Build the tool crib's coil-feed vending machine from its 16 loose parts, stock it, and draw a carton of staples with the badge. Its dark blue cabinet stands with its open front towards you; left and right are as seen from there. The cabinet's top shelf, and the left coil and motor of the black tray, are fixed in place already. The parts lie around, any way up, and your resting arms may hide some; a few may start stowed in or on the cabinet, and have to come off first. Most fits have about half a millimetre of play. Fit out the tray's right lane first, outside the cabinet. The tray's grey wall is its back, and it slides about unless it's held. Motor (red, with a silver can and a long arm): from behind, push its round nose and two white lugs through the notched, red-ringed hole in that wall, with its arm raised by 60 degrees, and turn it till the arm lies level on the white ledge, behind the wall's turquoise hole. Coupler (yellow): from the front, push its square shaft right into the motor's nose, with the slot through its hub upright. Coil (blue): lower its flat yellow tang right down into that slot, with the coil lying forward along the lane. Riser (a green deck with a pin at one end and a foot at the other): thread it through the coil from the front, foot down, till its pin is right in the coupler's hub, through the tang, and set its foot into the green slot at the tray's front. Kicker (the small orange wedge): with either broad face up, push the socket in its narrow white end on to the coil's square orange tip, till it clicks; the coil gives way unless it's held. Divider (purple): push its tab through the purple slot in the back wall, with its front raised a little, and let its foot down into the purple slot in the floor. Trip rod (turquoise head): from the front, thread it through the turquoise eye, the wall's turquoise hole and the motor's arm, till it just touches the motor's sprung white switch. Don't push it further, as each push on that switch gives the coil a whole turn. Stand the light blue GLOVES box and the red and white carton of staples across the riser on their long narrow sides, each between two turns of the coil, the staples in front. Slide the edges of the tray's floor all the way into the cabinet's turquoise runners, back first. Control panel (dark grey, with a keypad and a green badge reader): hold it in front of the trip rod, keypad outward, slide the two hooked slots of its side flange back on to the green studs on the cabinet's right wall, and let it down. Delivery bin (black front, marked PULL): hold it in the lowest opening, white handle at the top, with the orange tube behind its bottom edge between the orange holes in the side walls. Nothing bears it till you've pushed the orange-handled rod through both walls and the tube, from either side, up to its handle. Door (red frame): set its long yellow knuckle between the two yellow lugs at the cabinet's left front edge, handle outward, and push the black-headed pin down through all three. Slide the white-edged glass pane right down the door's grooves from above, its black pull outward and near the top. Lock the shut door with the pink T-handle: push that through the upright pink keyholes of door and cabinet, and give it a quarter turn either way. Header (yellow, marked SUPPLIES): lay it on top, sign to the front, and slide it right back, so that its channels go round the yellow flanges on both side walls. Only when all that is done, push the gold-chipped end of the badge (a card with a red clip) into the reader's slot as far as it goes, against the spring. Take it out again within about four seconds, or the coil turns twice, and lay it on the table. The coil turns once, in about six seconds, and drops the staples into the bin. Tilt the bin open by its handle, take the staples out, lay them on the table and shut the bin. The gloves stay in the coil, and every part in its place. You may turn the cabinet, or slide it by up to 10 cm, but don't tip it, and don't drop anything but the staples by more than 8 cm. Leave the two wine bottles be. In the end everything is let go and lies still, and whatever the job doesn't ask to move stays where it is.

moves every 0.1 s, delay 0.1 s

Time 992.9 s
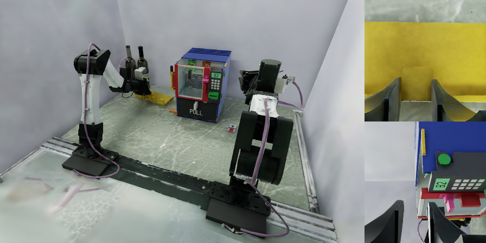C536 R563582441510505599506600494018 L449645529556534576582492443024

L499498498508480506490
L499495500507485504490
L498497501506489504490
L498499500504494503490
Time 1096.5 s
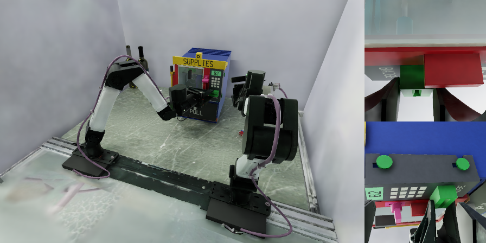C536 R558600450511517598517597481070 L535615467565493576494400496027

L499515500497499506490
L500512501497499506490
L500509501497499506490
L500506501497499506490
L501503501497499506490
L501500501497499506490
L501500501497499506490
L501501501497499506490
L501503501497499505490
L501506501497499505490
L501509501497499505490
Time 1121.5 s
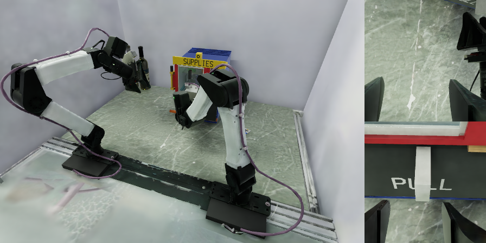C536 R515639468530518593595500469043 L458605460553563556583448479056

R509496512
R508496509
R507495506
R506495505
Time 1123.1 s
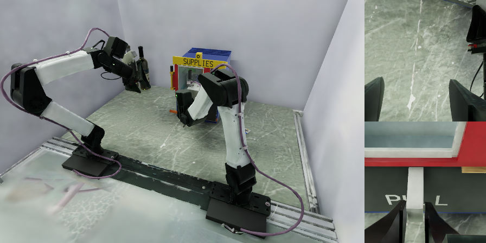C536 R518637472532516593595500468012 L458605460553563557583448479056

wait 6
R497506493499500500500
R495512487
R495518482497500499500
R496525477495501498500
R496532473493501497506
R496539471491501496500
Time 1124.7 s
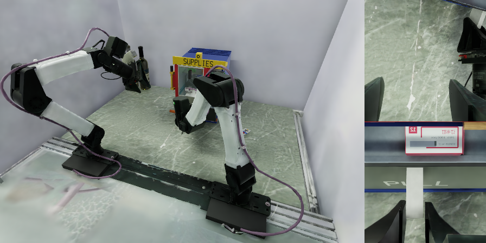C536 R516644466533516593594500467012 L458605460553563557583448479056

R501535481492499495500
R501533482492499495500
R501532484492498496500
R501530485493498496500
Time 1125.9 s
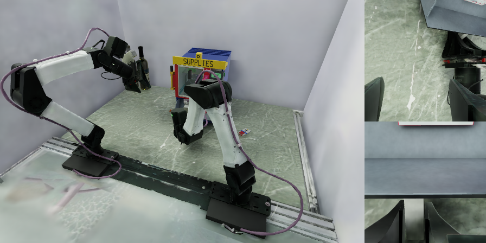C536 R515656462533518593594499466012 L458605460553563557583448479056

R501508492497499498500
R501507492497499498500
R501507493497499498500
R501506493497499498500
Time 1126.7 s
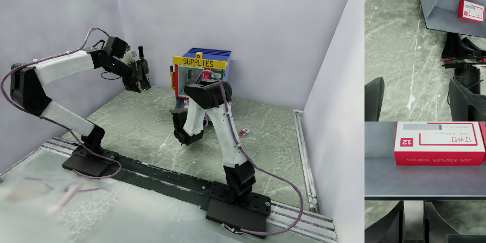C536 R515656462532518593594499467013 L458605460553563557583448479056

R500501499500500500513
hold
hold
hold
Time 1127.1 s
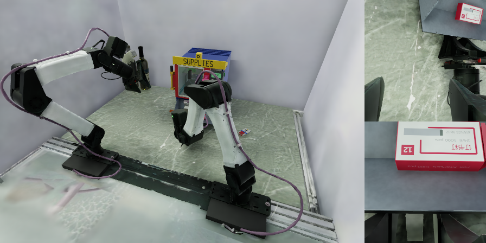C536 R514657462532519593595499468027 L458605460553563557583448479056

R501498500
R501498500
R501498500
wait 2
R498497491
R495496483
R494491478499501500540
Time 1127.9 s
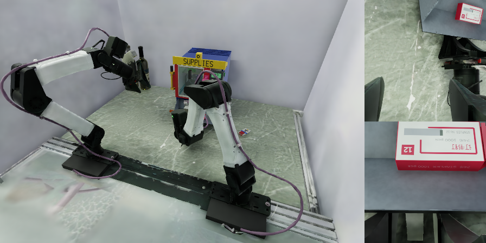C536 R514658461531519593595498468027 L458605460553563557583448479056

R494483479500502501540
R499468488500503503540
R505459494498504504521
R509458496496503503516
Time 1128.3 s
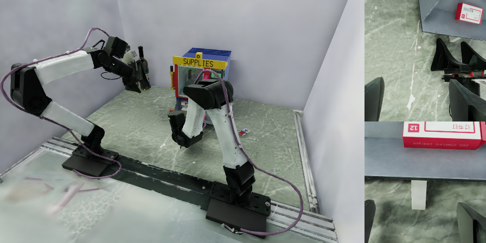C536 R512654455530520593595498469075 L458605460553563557583448479056

R512461496494503502506
R513474502492502501500
R514486509491502501500
R514494516491501502500
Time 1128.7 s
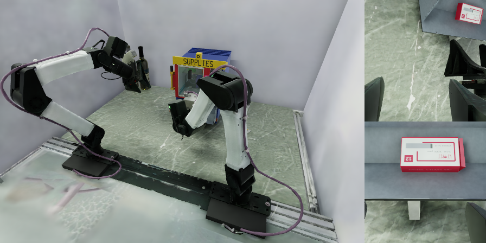C536 R514643454532523592595501467086 L458605460553563557583448479056

R512498517492500502500
R508496515494499503500
R504494512497499503500
R501493511498499503500
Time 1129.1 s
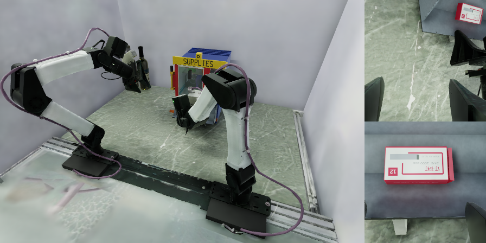C536 R518644458533530589594498466086 L458605460553563557583448479056

R502493511499499503500
R503492513499500503500
R505492514499500503500
R505493514498500503500
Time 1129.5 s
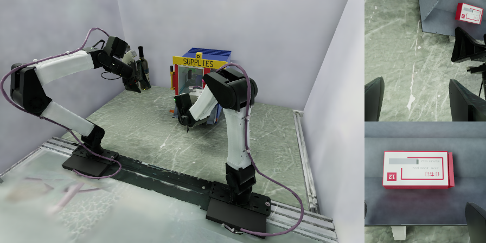C536 R519644460532533589594499467086 L458605460553563557583448479056

R503495512
R502496509
R500496507
R500496506
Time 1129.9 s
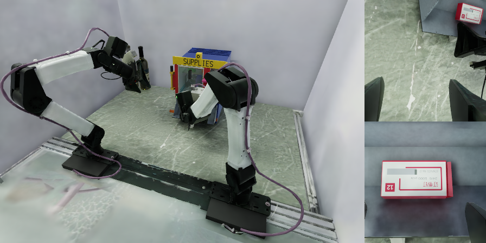C536 R520643462531534589594499467086 L458605460553563557583448479056

R500496506
R500495506
R501496505
R501498503
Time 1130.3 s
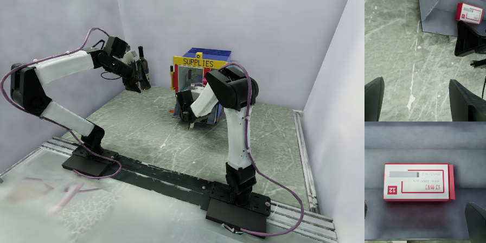C536 R520643463531534589594500467086 L458605460553563557583448479056

hold
hold
hold
hold
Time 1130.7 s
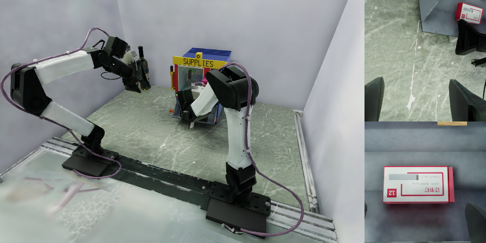C536 R520643463531535588594500467086 L458605460553563557583448479056

R501506504
R503512508
R503511508
R503510510502500500500
R501504511504499500500
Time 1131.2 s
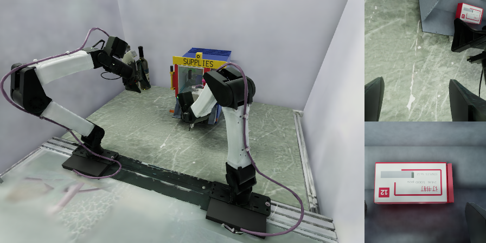C536 R521647464532537587594498466086 L458605460553563557583448479056

R501503512505499501500
R501501510504499500500
R501499509504499500500
R500500509503499499500
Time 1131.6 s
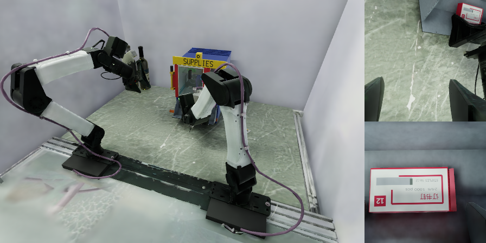C536 R522650466532536588594500466086 L458605460553563557583448479056

R500500509
R501501509
R502503508
R502503507
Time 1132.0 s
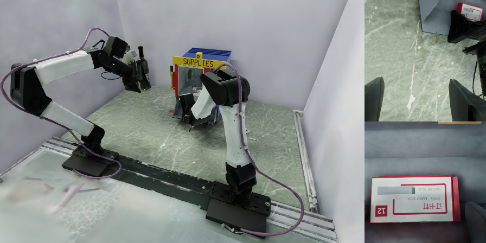C536 R522650469532535588594501466086 L458605460553563557583448479056

R501502505
R500501503
hold
hold
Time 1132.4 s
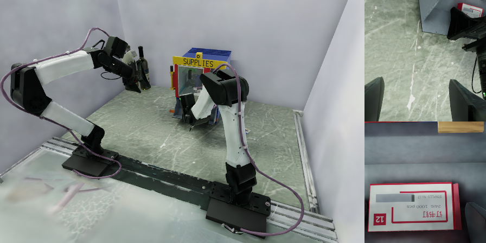C536 R523651470532534588594501466086 L458605460553563557583448479056

R500501501500498499473
R500501501500498499473
R500500501500499499480
R500500500500499499486
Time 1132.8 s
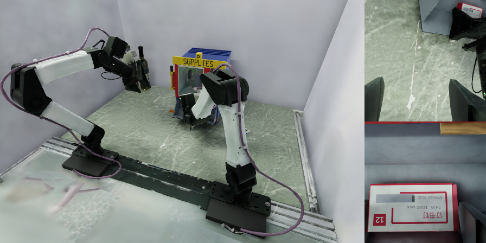C536 R523651470532534589594500466073 L458605460553563557583448479056

R500500500500500500486
R500501500500500500486
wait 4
R500495497
R499490495
R496486488
R494482480
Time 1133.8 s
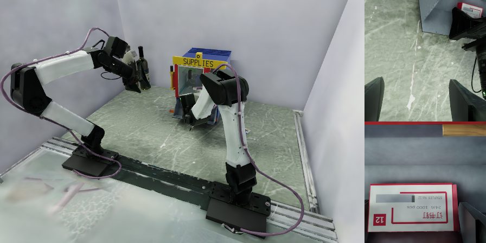C536 R523651470531534589594500467073 L458605460553563557583448479056

R492477473
R490474468
R489473465
R492476463501503500490
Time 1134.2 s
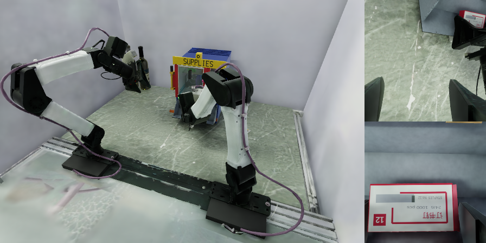C536 R520646465529535589595500469073 L458605460553563557583448479056

R494478458501504500490
R494478455500504500490
R510486455496506500490
R526495458492507500490
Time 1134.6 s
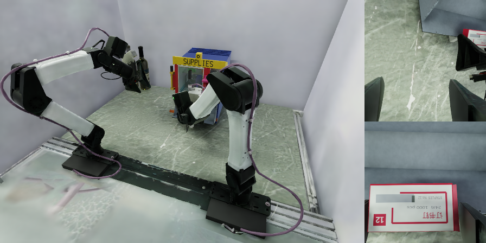C536 R515640455527535590596501471073 L458605460553563557583448479056

R538504462489509499490
R545513465486509497490
R547517467484508496490
R541517471486506497490
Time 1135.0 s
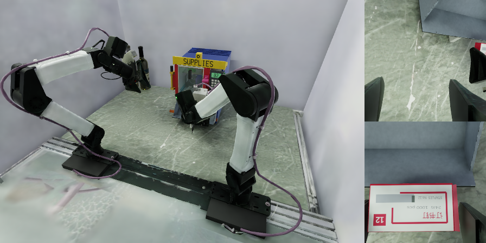C536 R523640447532542585594498466073 L458605460553563557583448479056

R540517472486506497490
R539517474486506497490
R532514478488505497490
R534516480488505497490
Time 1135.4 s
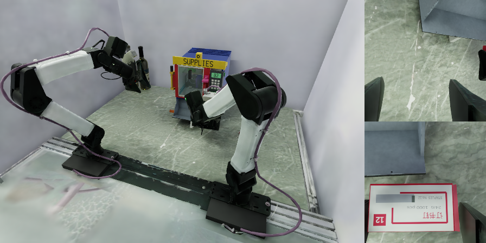C536 R535645442538551577591491460073 L458605460553563557583448479056

R535518481489505498490
R529514484491504498490
R533513492494505500490
R532512502497505502490
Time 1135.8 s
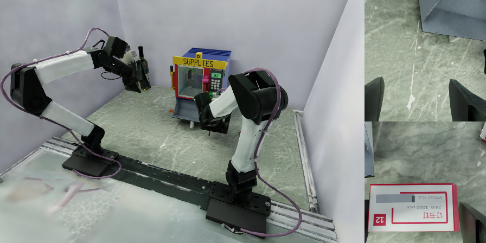C536 R545650440543558569588487455073 L458605460553563557583448479056

R526510503498504502490
R528507511502505504490
R524501518505503505490
R522497522507502505490
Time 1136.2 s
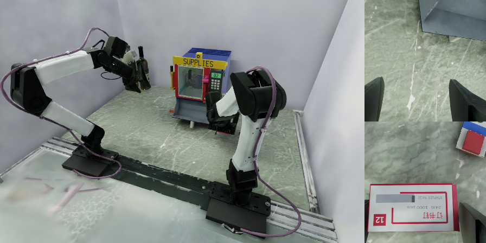C536 R554652442546560565586490450073 L458605460553563557583448479056

R524494529508501505490
R519490538510498505490
R514486541511496504490
R512485547513493503490
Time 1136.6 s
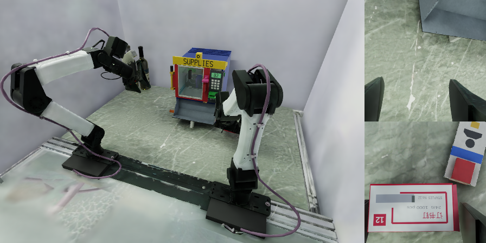C536 R563655448545560566584496446073 L458605460553563557583448479056

R508486550513489502490
R505487544511490501490
R505487546511488499490
R504485545511486498490
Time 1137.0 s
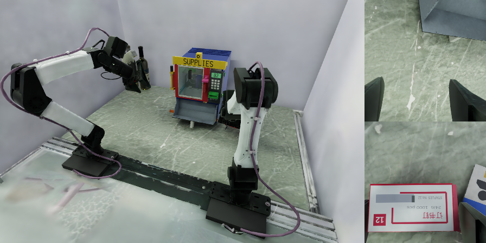C536 R567655459539557572587502452073 L458605460553563557583448479056

R503485540511488498490
R502487536510488496490
R498488532509489495490
R497488531509490494490
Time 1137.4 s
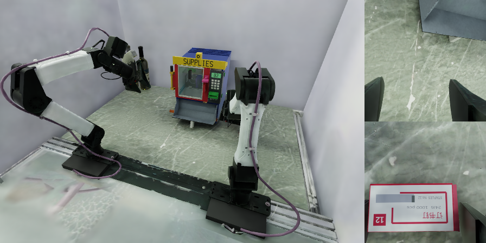C536 R569657468531553579592504461073 L458605460553563557583448479056

R498487525508492495490
R499489518507495496490
R500490514506497497490
R500492512506499498490
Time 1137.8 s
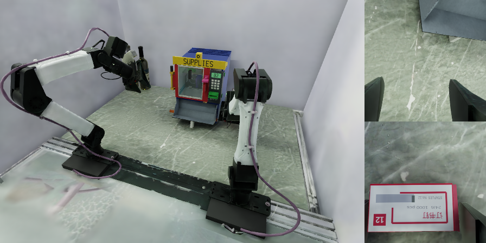C536 R568658473527550582595501468073 L458605460553563557583448479056

R501494510505500499490
R501494509505500499490
R500495509505500499490
R500495508505500499490
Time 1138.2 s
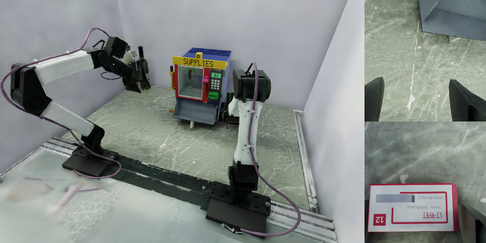C536 R568660474527549583595501468073 L458605460553563557583448479056

R500495506504500500490
R500495504
R500495503
R500496502
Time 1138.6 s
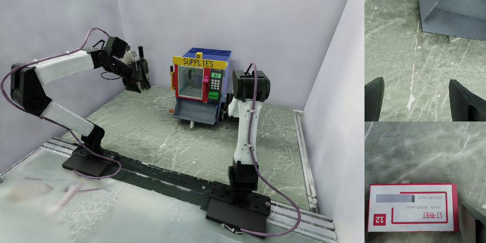C536 R568660475527547584595501469073 L458605460553563557583448479056

R500496502
R500496502
R500496502
R500496502
R500496502
R500496502
R500497501
R500497501
R500497501
R500498501
R500498501
R500498501
R500498501
R500498501
R500498501
R500498501
R500498501
R500498501
R500498501
R500498501
R500498501
R500501501
R500505500
R499506500
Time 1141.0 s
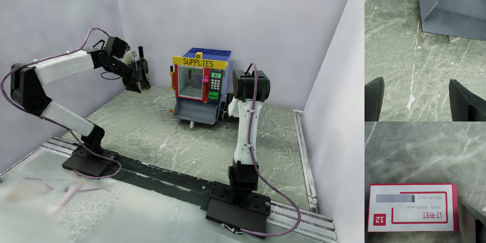C536 R568659476527546585595502469073 L458605460553563557583448479056

R499509499
R499514498
R499516497
R499517496
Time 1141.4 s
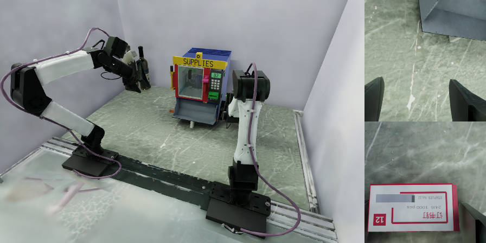C536 R568658477527544586595502469073 L458605460553563557583448479056

R499515496
R499512496
R499512496
R499513495497500500490
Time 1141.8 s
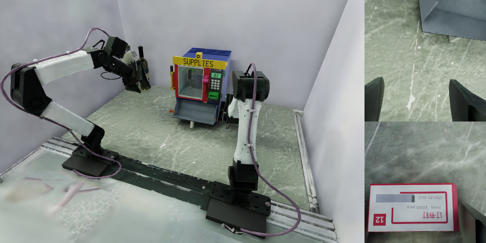C536 R568659477527544586595502469073 L458605460553563557583448479056

R499512496
R499510495
R499510494496499500490
R498510494496499500490
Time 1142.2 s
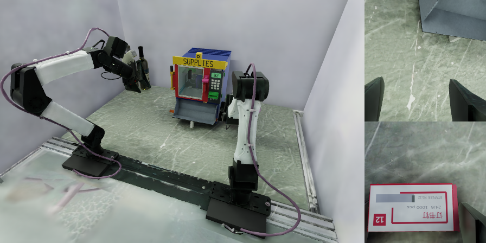C536 R568659477527543586595502469073 L458605460553563557583448479056

R499510494496499500490
R499510494496500500490
R500500500500500500490
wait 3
R500500500500500500515
R500500500500500500515
R500500500500500500513
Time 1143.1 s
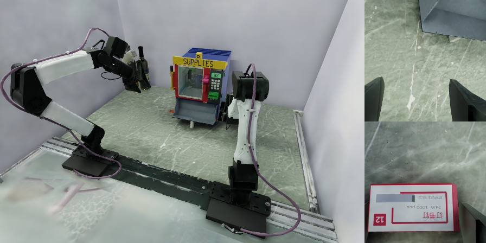C536 R568659477527543586595503469079 L458605460553563557583448479056

hold
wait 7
R497494490
R494488480
R493480474
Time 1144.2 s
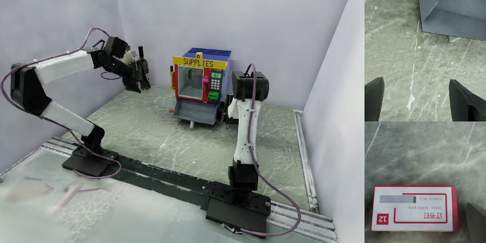C536 R568659477527543586595502469086 L458605460553563557583448479056

R494473473502501500500
R499461486507502500500
R504451498512504499500
R508443506516505498500
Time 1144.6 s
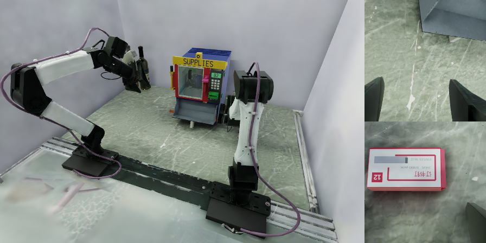C536 R567657468527546585595502468086 L458605460553563557583448479056

R510440507517506497500
R511438505518506497500
R511436504519507497500
R509432503520507497460
